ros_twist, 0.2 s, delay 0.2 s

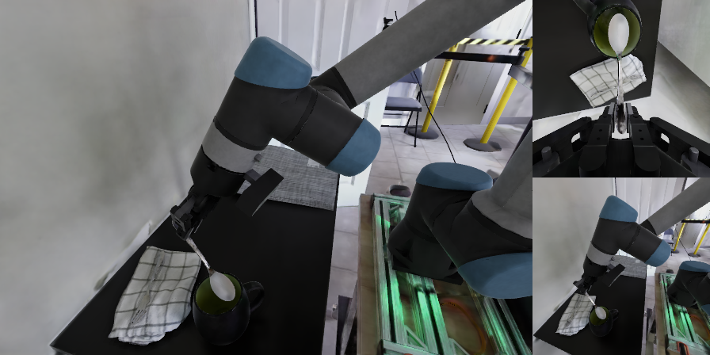R 434 264 237, 50 14 -86, 6 98 19, 12. Camera 205 523 533, 28 -79 -54, -95 -32 -3

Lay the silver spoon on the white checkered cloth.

twist: {linear: {x: 0.059, y: -0.030, z: -0.041}, angular: {x: 0.19, y: 0.80, z: -0.70}}
gripper: {position: 0.000}
